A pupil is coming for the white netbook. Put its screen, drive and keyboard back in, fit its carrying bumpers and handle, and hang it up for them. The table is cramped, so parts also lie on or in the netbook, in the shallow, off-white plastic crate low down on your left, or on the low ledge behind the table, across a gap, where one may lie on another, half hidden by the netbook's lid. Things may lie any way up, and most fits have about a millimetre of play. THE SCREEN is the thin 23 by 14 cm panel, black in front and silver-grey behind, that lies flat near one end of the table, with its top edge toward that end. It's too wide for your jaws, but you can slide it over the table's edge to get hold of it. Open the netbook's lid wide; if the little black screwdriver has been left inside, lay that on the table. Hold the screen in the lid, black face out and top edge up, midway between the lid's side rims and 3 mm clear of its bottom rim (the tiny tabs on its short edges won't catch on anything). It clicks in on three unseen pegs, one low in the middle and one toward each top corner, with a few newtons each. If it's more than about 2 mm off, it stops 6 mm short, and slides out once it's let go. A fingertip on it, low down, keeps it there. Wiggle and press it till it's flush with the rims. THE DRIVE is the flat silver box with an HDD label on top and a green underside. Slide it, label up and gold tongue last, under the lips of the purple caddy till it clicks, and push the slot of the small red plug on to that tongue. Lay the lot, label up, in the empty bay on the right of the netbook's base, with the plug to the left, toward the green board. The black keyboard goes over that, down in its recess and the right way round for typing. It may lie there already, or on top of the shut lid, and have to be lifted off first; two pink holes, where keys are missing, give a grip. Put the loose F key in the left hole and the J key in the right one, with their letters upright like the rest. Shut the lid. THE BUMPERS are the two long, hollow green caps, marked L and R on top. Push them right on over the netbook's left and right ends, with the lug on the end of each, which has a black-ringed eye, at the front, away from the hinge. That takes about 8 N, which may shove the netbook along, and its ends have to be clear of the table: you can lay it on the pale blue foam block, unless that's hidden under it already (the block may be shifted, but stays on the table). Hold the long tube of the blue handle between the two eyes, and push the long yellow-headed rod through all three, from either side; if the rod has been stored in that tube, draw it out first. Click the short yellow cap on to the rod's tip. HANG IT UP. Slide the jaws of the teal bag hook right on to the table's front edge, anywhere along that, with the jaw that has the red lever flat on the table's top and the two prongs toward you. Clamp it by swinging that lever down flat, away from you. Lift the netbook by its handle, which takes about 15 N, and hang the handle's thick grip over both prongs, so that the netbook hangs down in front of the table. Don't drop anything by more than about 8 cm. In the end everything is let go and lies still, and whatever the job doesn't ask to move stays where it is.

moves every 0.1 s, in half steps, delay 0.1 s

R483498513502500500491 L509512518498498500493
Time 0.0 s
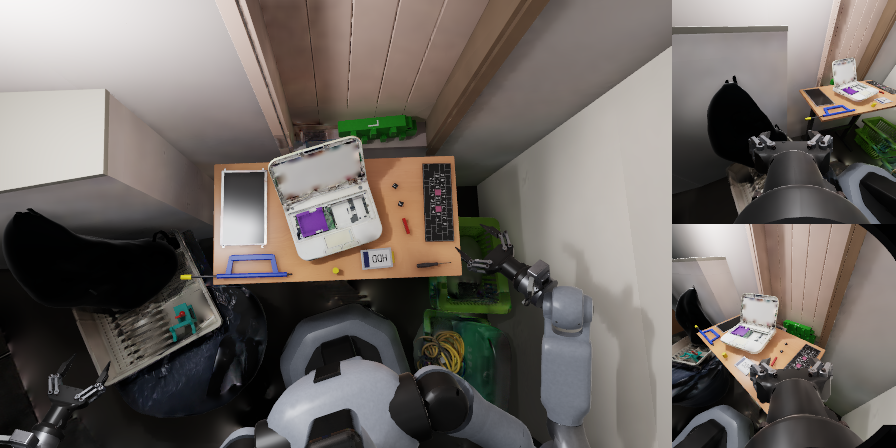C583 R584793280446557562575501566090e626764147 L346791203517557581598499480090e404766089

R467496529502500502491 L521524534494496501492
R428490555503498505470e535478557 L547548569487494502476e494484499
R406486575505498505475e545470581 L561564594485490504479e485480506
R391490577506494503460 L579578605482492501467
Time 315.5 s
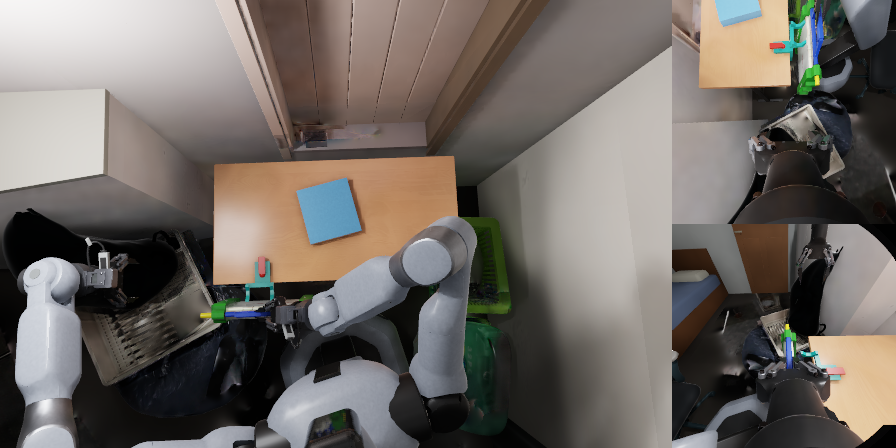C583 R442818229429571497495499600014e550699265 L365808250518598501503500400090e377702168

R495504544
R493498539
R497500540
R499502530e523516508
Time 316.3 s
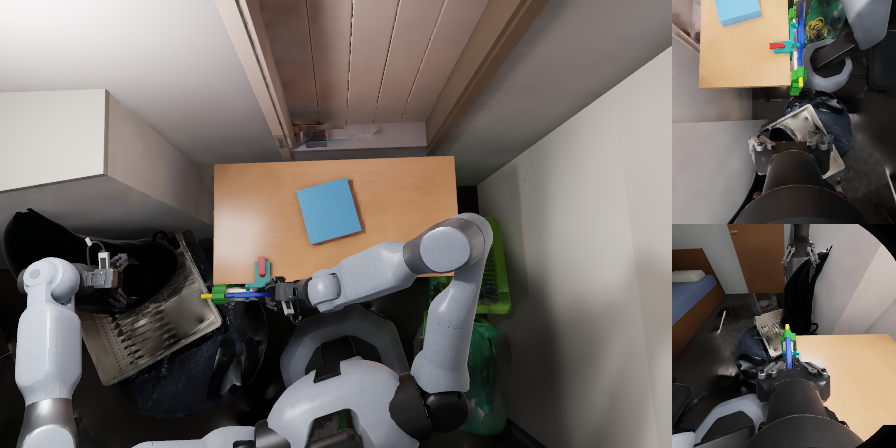C583 R442819240429571497496500600014e558705268 L365808250518598501503500400090e377702168

hold
hold
hold
hold
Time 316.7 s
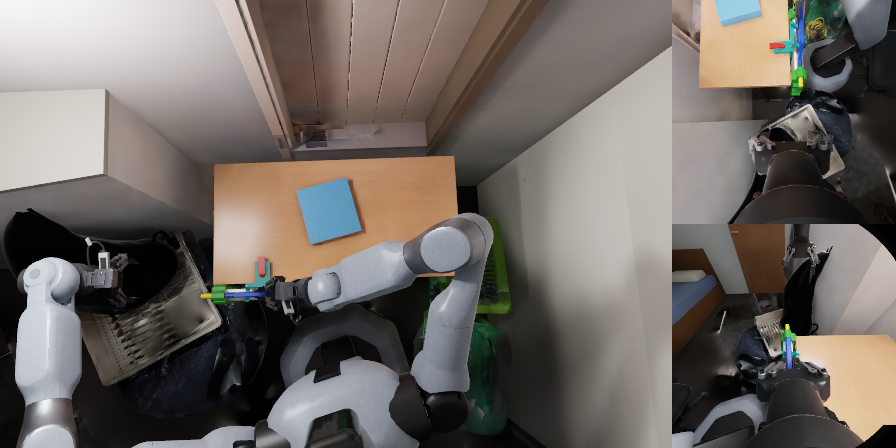C583 R442819240429571497495500600014e558705268 L365808250518598501503500400090e377702168

hold
hold
hold
hold
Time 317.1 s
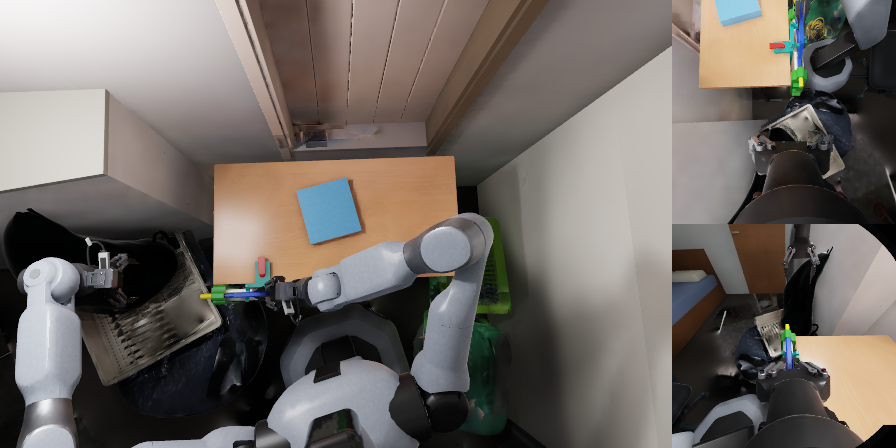C583 R441819240429570497495500600014e558705268 L365808250518598501503500400090e377702168

hold
hold
R500504500
R500508500
R500512502
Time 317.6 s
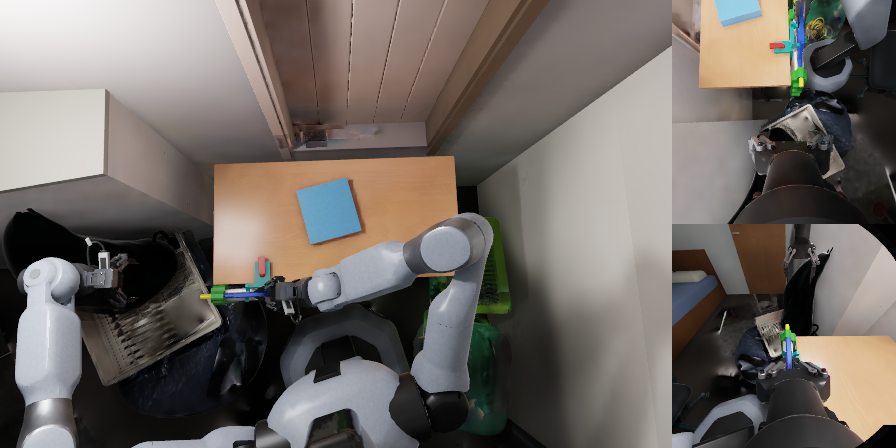C583 R441819240429570496495500600014e558706268 L365808250518598501503500400090e377702168

R502512500
R502512500
R500512500e503518509
R500512500e505520509
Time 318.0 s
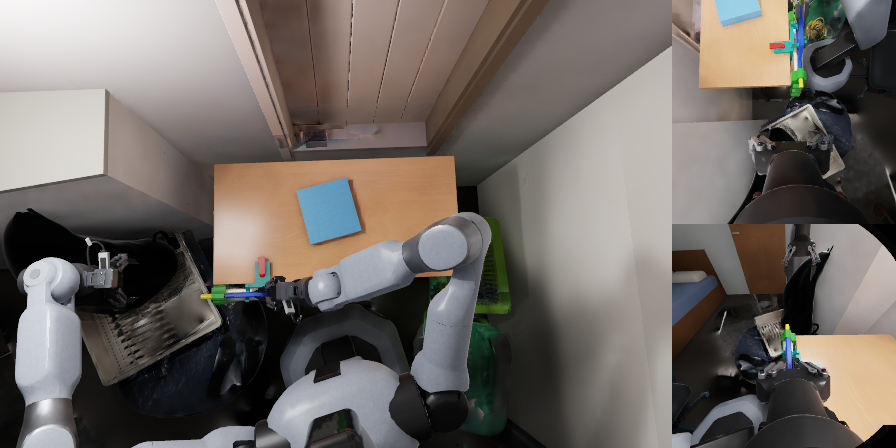C583 R441822240429570496495500600014e558707269 L365808250518598501503500400090e377702168

R500508502
R500508502
R500510502
R500512502
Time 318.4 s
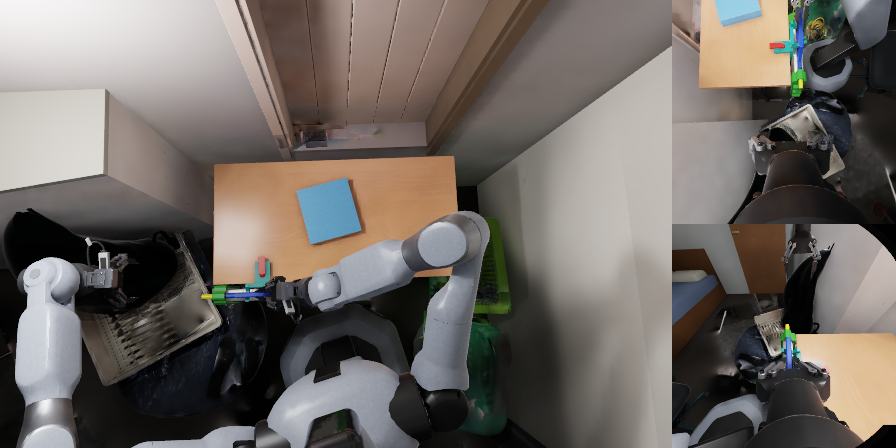C583 R441823240429570496495500600014e558710270 L365808250518598501503500400090e377702168

R502512502
R502512500
R502512500e503518507
R500512500e503520507
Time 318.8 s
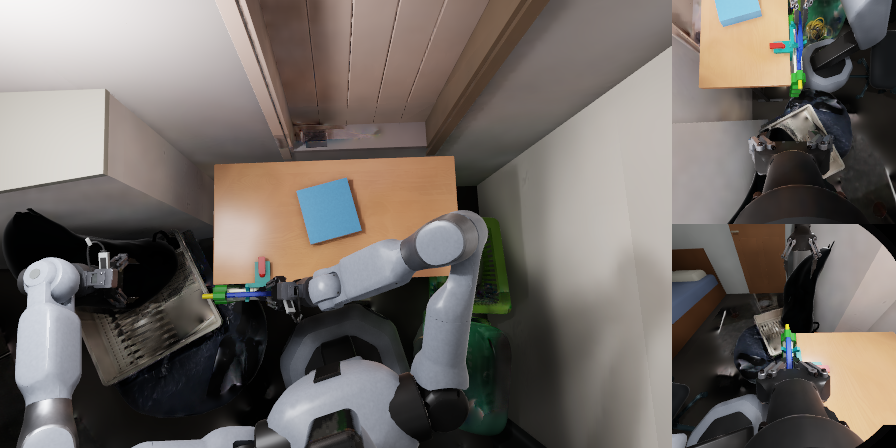C583 R441825240429570496495500600014e558711270 L365808250518598501503500400090e377702168

R501514504
R500500500500500500490
R500500500
hold
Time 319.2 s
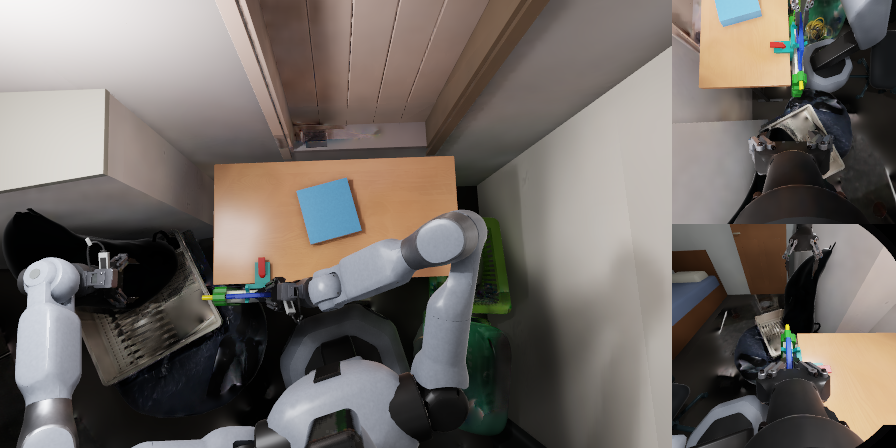C583 R441825239428569496494500600014e558713271 L365808250518598501503500400090e377702168

hold
hold
hold
hold
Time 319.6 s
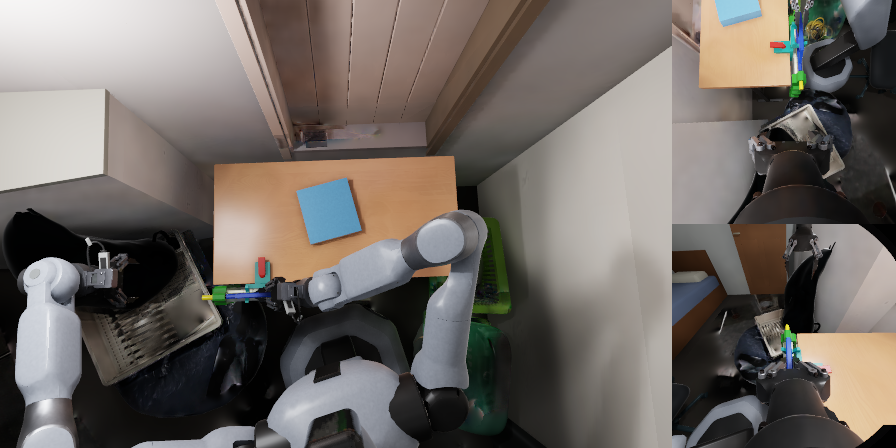C583 R441825239428569496494500600014e558713271 L365808250518598501503500400090e377702168

hold
hold
hold
hold
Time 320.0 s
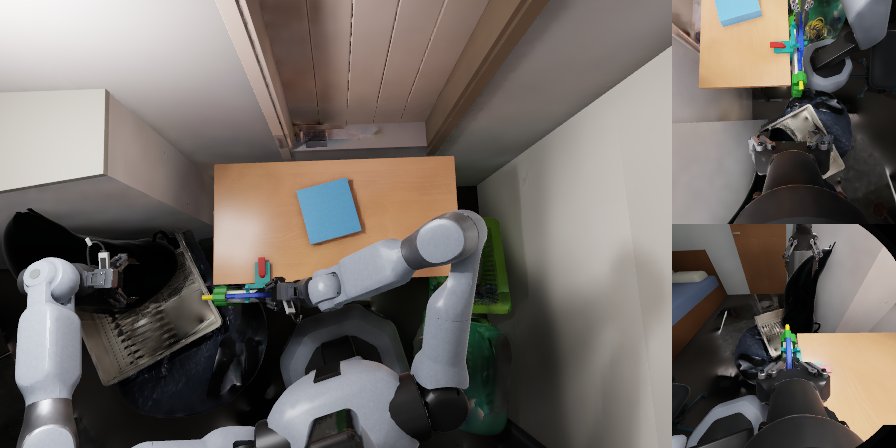C583 R441825239428569496494500600014e558713271 L365808250518598501503500400090e377702168

hold
hold
hold
hold
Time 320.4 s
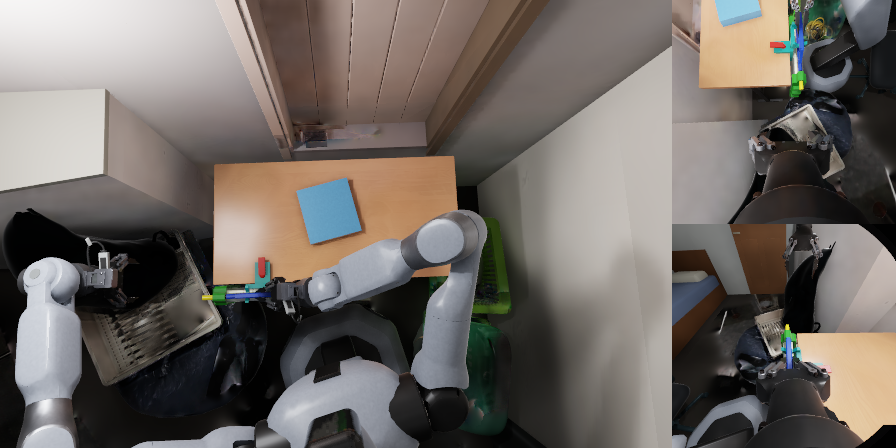C583 R441825239428569496494500600014e558713271 L365808250518598501503500400090e377702168

hold
hold
hold
hold
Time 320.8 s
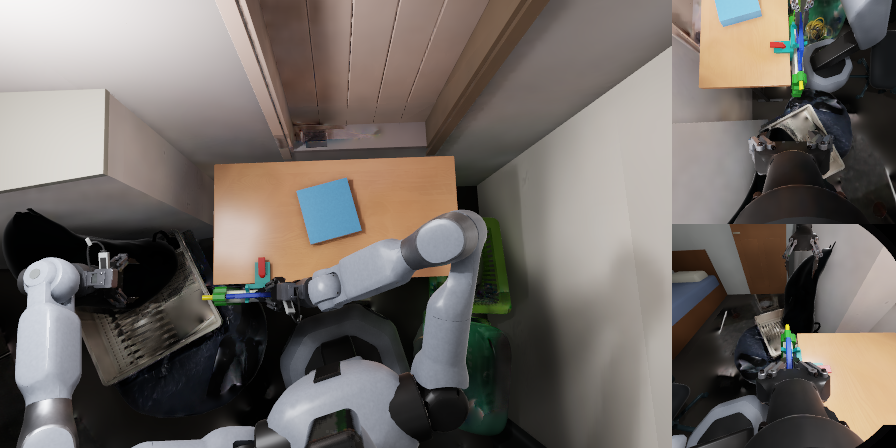C583 R441825239428569496494500600014e558713271 L365808250518598501503500400090e377702168

hold
hold
hold
hold
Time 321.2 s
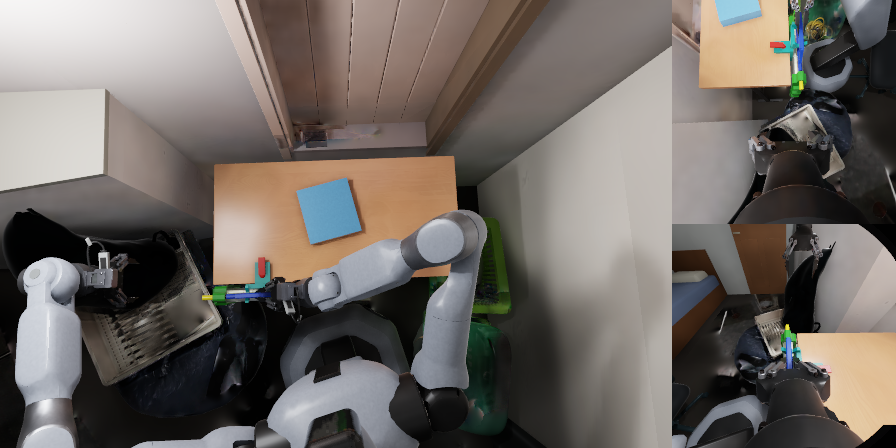C583 R441825239428570496494500600014e558713271 L365808250518598501503500400090e377702168

hold
hold
hold
hold
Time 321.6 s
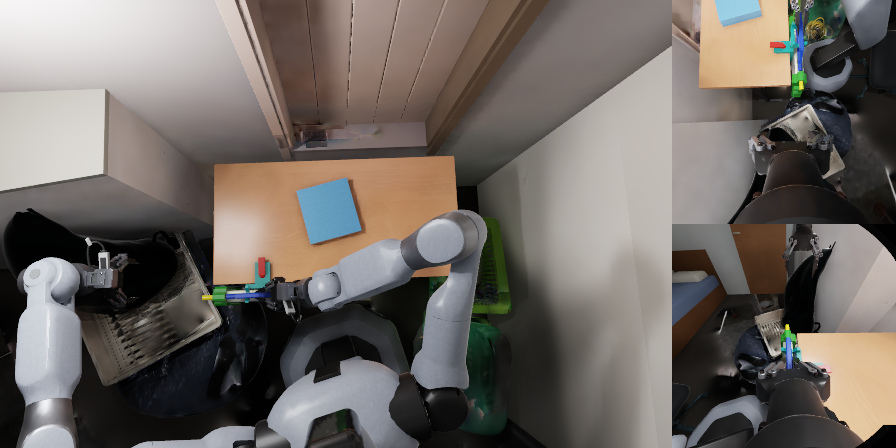C583 R441825239428570496494500600014e558713271 L365808250518598501503500400090e377702168

hold
hold
hold
hold
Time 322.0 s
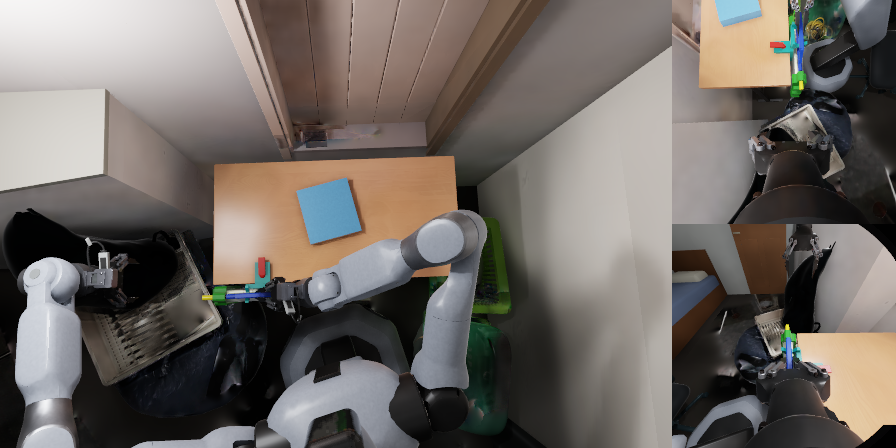C583 R441825239428570496494500600014e558713271 L365808250518598501503500400090e377702168

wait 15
R500500500500500500514
hold
R500500500500500500496
R500502498500500500490
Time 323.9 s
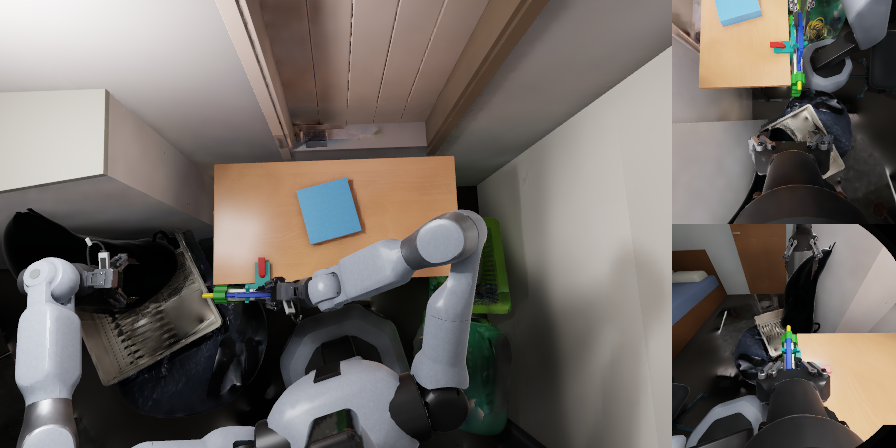C583 R441825239428569496494500600022e558713271 L365808250518598501503500400090e377702168

R500502498500500500492
hold
hold
hold
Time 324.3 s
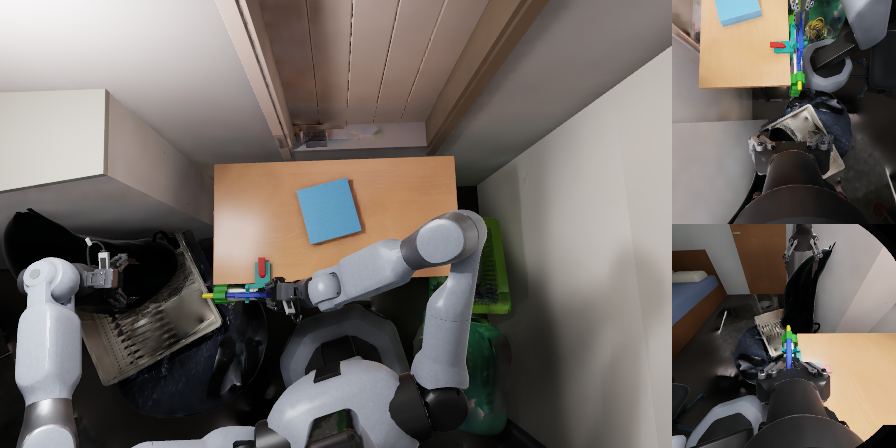C583 R441825239428569496494500600015e558713271 L365808250518598501503500400090e377702168

R500500500500500500513
R500500500500500500513
R500500500500500500509
hold
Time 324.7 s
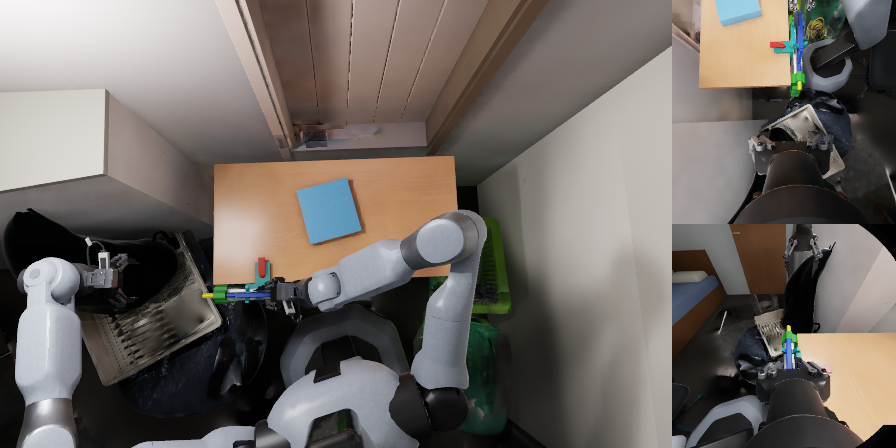C583 R441825239428569496494500600025e558713271 L365808250518598501503500400090e377702168

hold
hold
hold
hold
